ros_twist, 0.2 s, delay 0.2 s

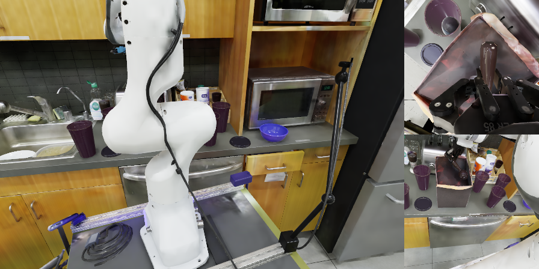R 585 -21 412, 18 10 -98, 52 -85 1, 26. Camera -459 74 710, 82 -31 -48, -35 -94 0

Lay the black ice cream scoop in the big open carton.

twist: {linear: {x: 0.002, y: 0.001, z: 0.001}, angular: {x: 0.00, y: 0.00, z: 0.00}}
gripper: {position: 0.000}
